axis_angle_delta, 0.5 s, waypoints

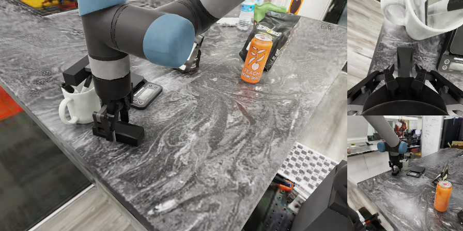R 533 198 30, 0 0 -100, 34 -94 0, 64. Camera 207 454 416, 42 -64 -65, -80 -59 6

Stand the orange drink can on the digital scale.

position: 0.0 0.0 3.0; rotation: 0.10 -0.99 -0.08 0.3; gripper: 6.4
